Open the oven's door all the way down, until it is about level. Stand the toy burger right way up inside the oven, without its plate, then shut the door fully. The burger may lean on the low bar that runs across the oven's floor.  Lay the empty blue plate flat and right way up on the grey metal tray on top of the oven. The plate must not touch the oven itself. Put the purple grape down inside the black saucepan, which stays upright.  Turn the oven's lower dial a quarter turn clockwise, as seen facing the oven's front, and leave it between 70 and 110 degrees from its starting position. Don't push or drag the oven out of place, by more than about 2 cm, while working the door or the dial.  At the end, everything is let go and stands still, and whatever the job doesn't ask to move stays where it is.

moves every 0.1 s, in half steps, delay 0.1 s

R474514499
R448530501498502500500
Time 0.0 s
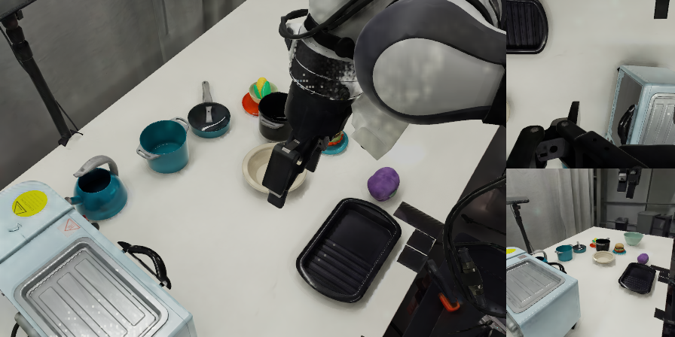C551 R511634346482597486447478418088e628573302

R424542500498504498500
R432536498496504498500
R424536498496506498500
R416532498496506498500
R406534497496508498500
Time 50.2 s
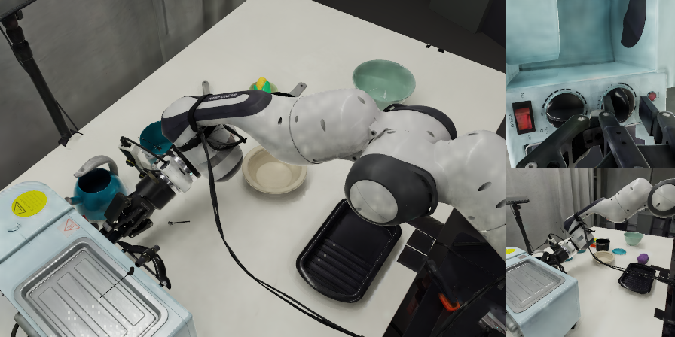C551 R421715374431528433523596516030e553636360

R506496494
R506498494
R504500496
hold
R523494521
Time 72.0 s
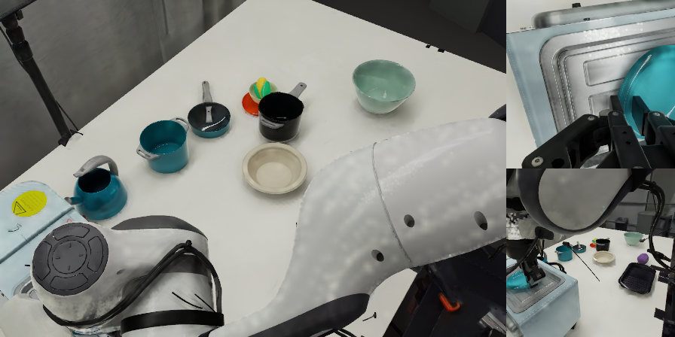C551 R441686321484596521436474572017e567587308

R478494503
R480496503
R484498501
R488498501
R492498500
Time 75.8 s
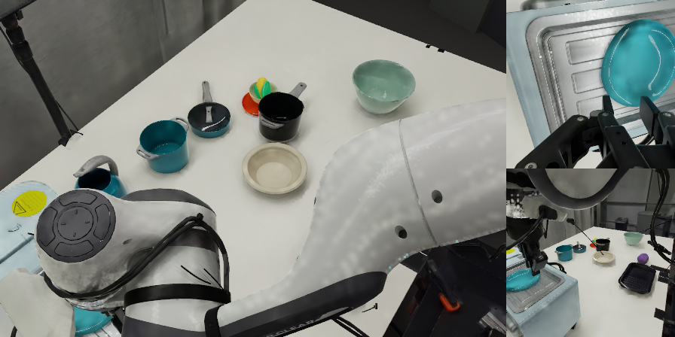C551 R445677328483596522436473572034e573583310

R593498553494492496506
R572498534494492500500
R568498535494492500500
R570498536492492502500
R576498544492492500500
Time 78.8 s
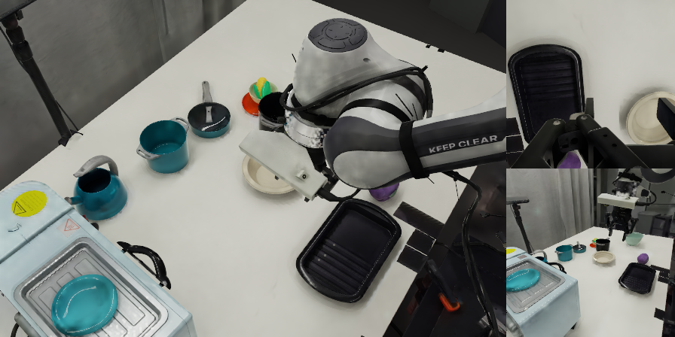C551 R519677381493599508423490563063e621572319

R566492545500492500508
R568492547500492498508
R577494552500492498506e531502488
R562494543500494500500e525502487
R564494545498494500500
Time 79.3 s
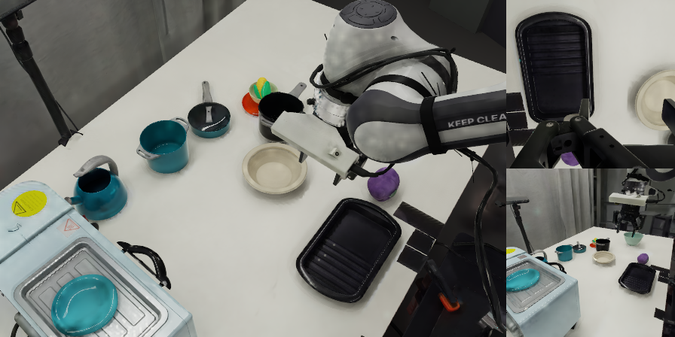C551 R530677389494600506421492561071e626572319

R568494545498492498500
R575492550498492498500
R560492541498494498500
R562490545500494498508
R565490549500492498508
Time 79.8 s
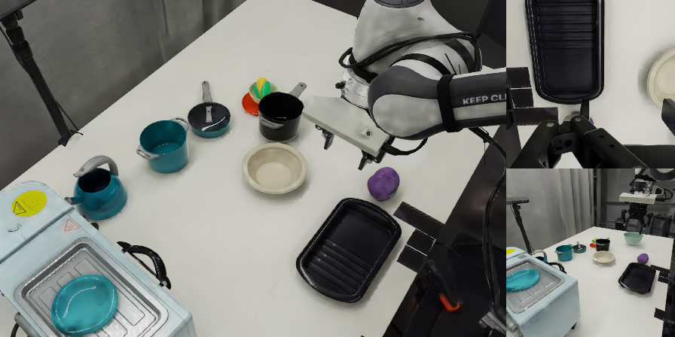C551 R543677397496600504420494560071e629572318

R573490558500492498506
R561490549500492498500
R563488553500494498500
R565486555500492496500
R573486562500492496500
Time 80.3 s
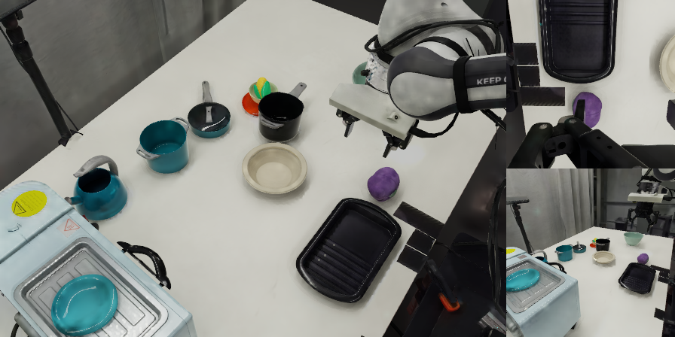C551 R555678406497600502418496557078e631573318

R561488553500494496500
R563492557500494496508
R565496559500492494508
R576500568500492492506
R561500559500494492500
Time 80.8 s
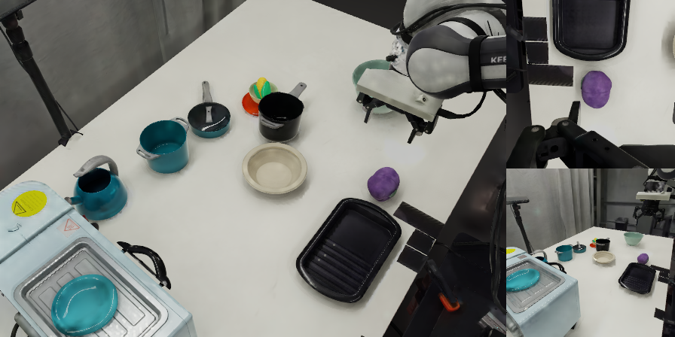C551 R566677413497600500416497555086e632573319

R549526552502496492500
R536552544502496494500
R532574542502496494500
R520592535502496496500
R509602528
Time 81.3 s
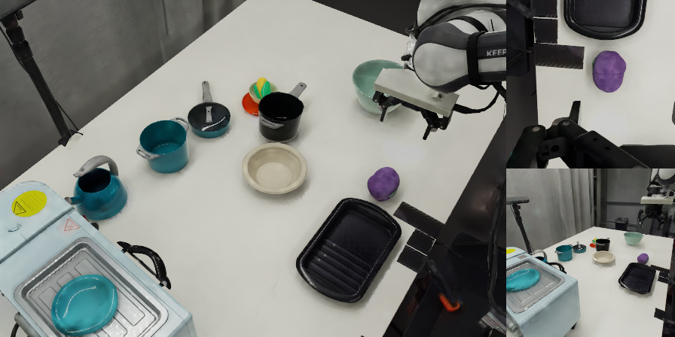C551 R576686419499600499415500553086e627573323

R499600520
R495580518
R497568518
R497558520
R499552520
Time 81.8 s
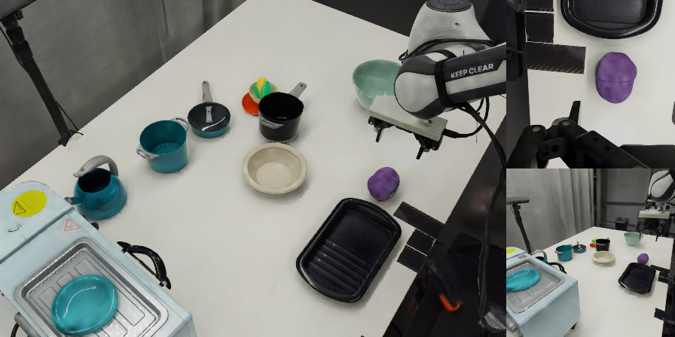C551 R576701419500600498415501553086e616573328

R499546520
R501538518
R501532518
R501526518
R501524518
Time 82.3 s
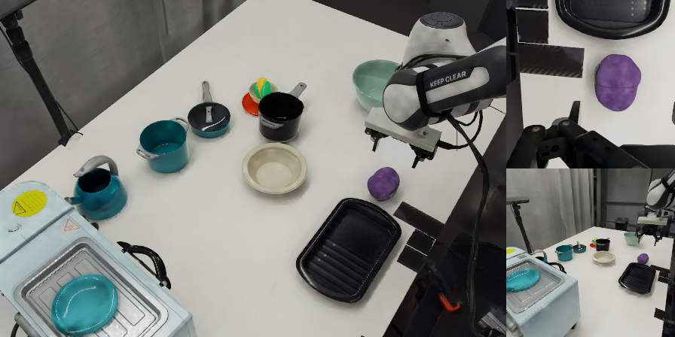C551 R576707420500600498415501553086e609574330

R501522516
R499524516
R499518516
R499514516
R499508516
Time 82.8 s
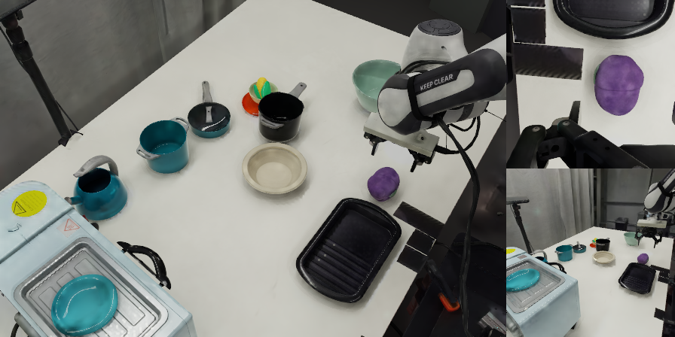C551 R576711420500600498415502553086e605574332

R499504516
R499502514
R499502514
R499502512
R500502508
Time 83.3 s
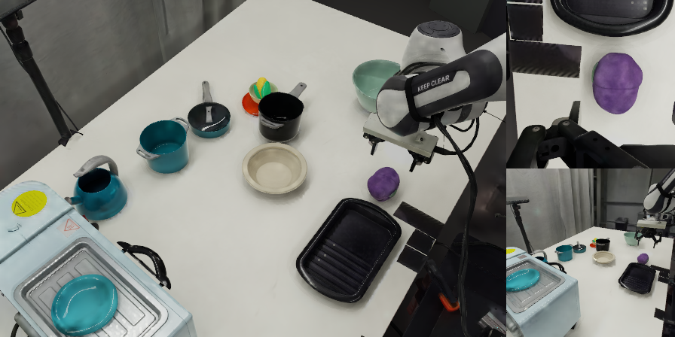C551 R576711421500600499415500553086e604575332

R500502506
hold
hold
hold
hold
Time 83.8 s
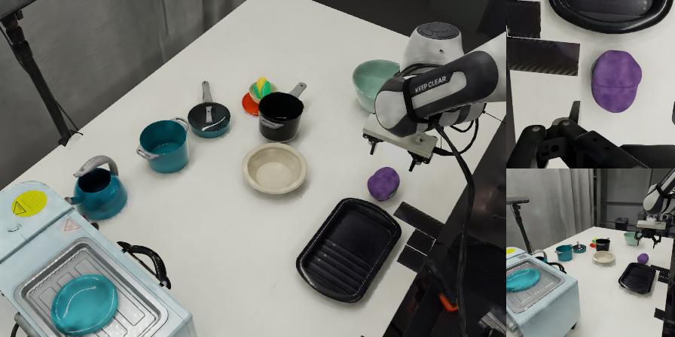C551 R576711422500600500415500552086e602575332

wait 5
R500520496
R500540496
R500560496
R502572496
R504560496
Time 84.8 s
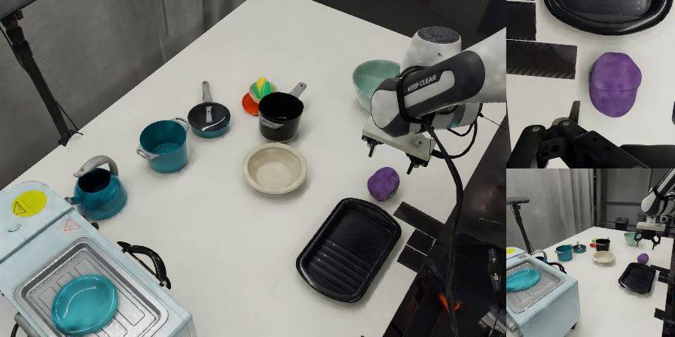C551 R575717422498600499415499553086e598577334

R506558498
R506550500
R506544500
R506538502
R504530502
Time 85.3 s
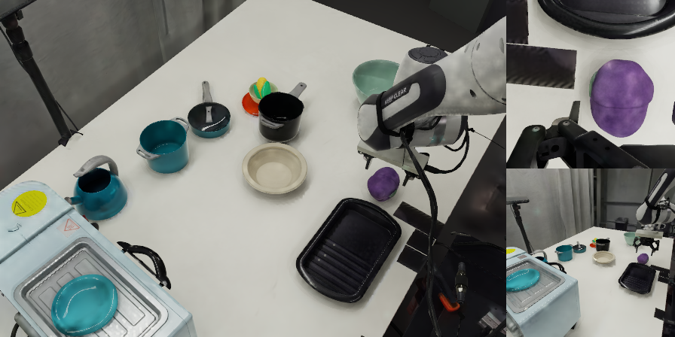C551 R575725421500600500415501552086e589580337

R502524504
R500522504
R500522504
R500524504
R500522504
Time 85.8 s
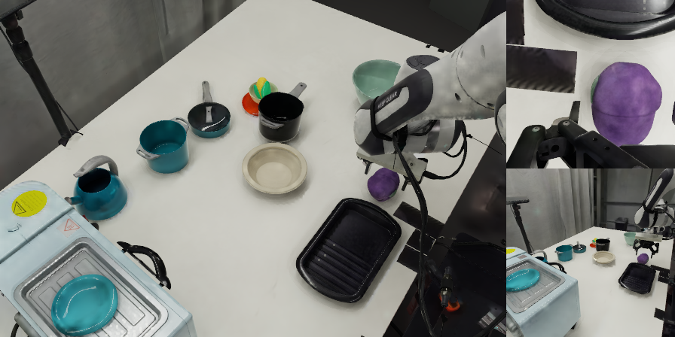C551 R576729421501600500415501552086e586582339

R500516504
R500510504
R500506504
R498504502
hold
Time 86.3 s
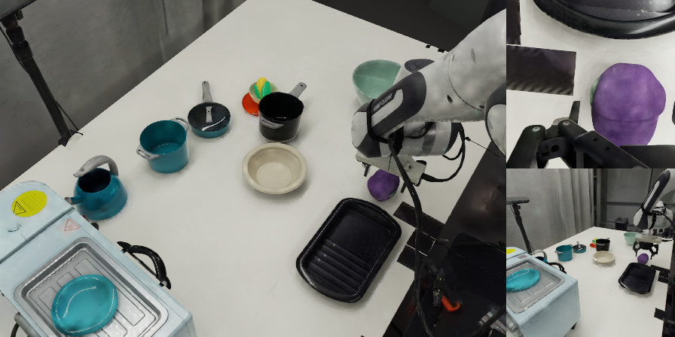C551 R576731421501600500415501552086e584583341

hold
hold
hold
hold
hold
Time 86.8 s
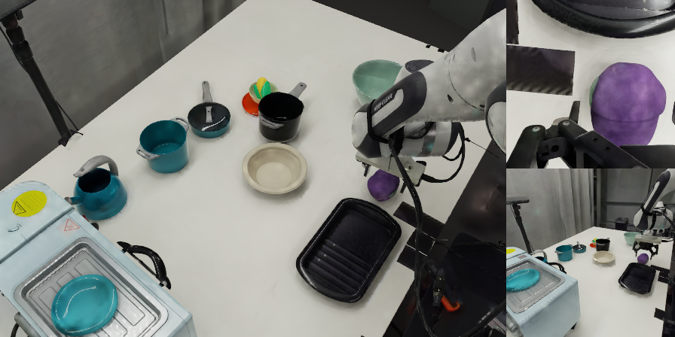C551 R576731421500600500415500552086e585583341

R500500500500500500460
R500500500500500500460
R500500500500500500460
R500500500500500500460
R500500500500500500460
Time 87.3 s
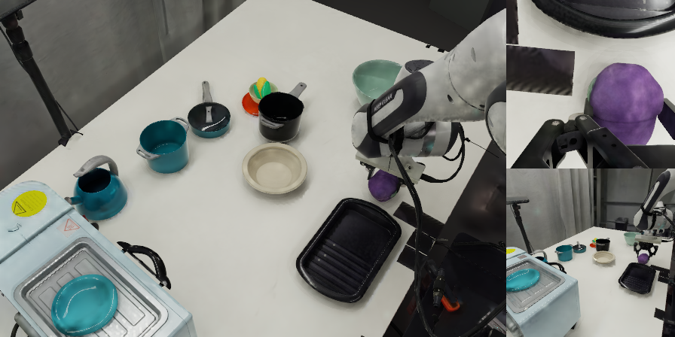C551 R576731421500600500415500552056e585583341

R500500498500500500460
R500500498500500500460
R500500498500500500460
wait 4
R504464496
R508428492
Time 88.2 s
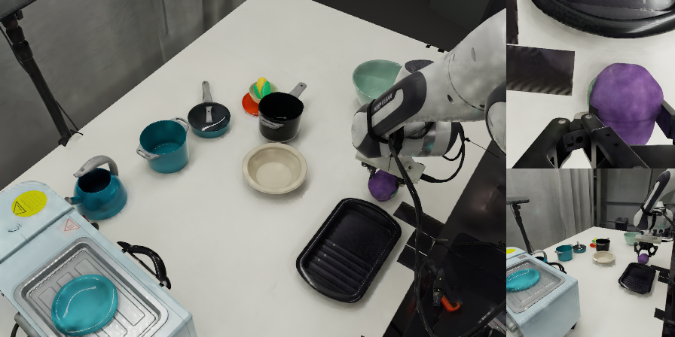C551 R576731422501600500415500552056e587582340

R496394500
R480374501
R457394514496504506490
R441420529496504506490
R436448541496504502490
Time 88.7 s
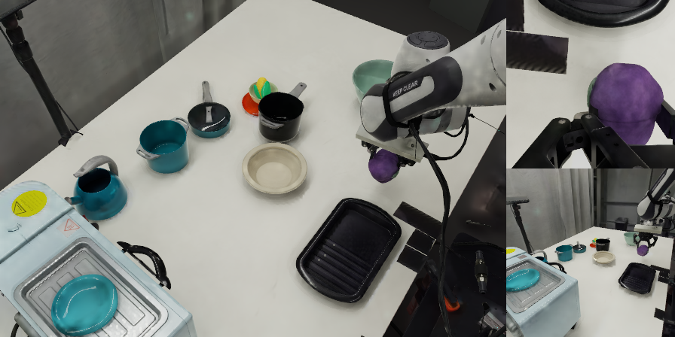C551 R571714426499600502414498551056e594578335

R454472536496504496490
R448482543496504494490
R445488551496506492490
R435490561496506492490
R449494555496506492490
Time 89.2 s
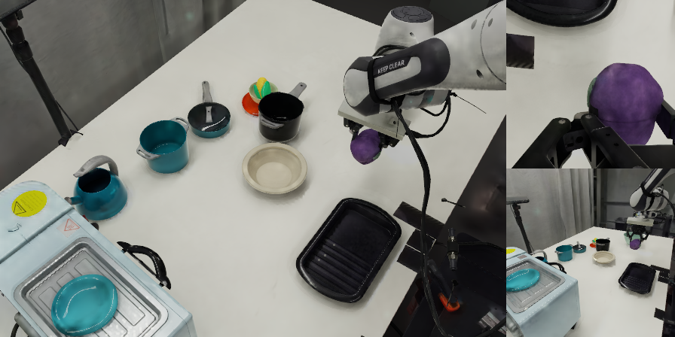C551 R562709433497600502414496550056e591579336

R449494559496506492490
R447492561496506492490
R439488567496506494490
R449490557496504494490
R447490561496504494490
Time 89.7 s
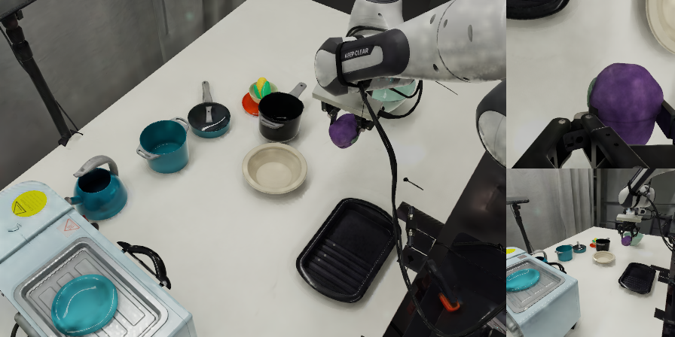C551 R549706444498600502414497550056e581585341

R445490563496506494490
R438488569496506494490
R449492559496506494490
R445492561496506494490
R441492563496506494490
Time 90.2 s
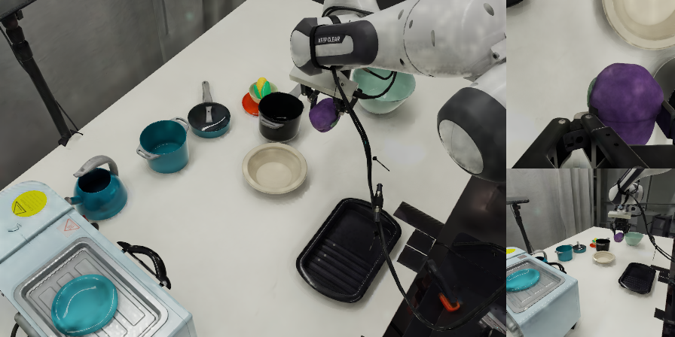C551 R539703452498600502413497550056e575592346

R434488572498506494490
R447492559498506494490
R447498559498506494490
R451504557496506494490
R451504555496506494490
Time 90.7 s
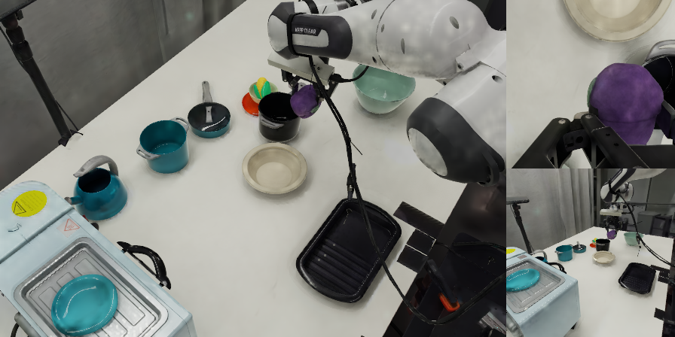C551 R528701462498600501413498550056e569601354

R459504550498506494490
R466508544498506496490
R472510536498506496490
R475510529498506496490
R479510525498506496490
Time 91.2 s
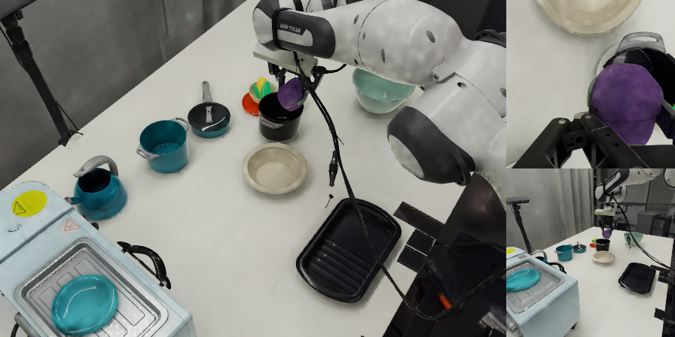C551 R522702469498600501413498550056e567609360

R481508521498506496490
R483506519498506496490
R485506519498506496490
R487506519498506496490
R491504514498506496490
